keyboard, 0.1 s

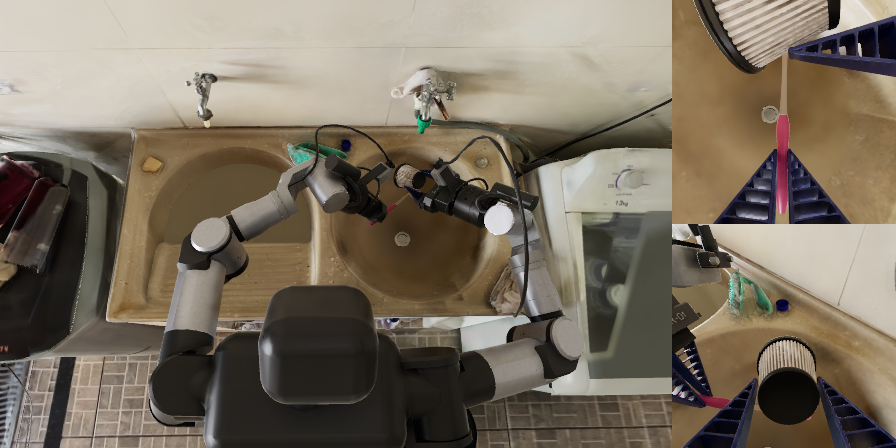R 216 1021 443, -66 47 59, 66 0 75, 59. L 140 1075 369, 61 79 7, 57 -37 -73, 11. Camera 1128, 1 95 30, 100 -1 0

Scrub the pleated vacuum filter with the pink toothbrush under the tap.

R> x19 L> a4 f2 s6 x11
